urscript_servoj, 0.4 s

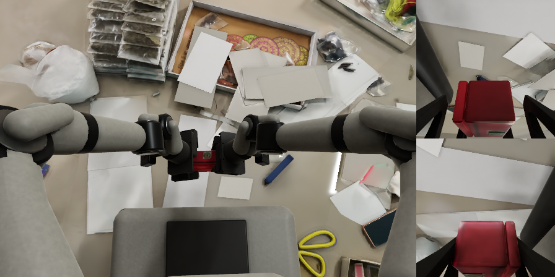R joints -83 24 -118 -94 -122 -9 13, 312 -23 190, 0 42 -91, -100 -1 0, 49. L joints -84 24 -119 -94 -121 -7 13, 311 31 193, 0 -42 -91, 100 2 -1, 78. Camera 106 49 999, 31 -6 -95, -2 -100 6
servoj([-1.4500, 0.4215, -2.0657, -1.6329, -2.1346, -0.1556, 0.2235]) # right
rq_move(115) # right
servoj([-1.4673, 0.4208, -2.0854, -1.6329, -2.1080, -0.1298, 0.2273]) # left
rq_move(34) # left

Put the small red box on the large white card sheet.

rq_move(233) # right
servoj([-1.4691, 0.3974, -2.0930, -1.6198, -2.0908, -0.1275, 0.2178]) # left
rq_move(43) # left
